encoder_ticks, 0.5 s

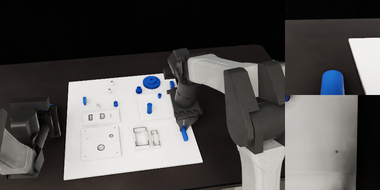R joints 7 117 87 -48 2 8, 385 -201 22, 20 -1 -98, -2 -100 0, 12. L joints -6 117 43 57 -1 0, 481 206 9, 95 -8 -30, -8 -100 0, 47. Camera -121 10 706, 69 -12 -71, -16 -99 0
2127,3382,3036,1500,2066,2138,12,1984,3376,2534,2691,2038,2043,47

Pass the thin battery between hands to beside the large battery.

2127,3367,3074,1446,2068,2145,0,1979,3161,2486,2508,2074,2053,47
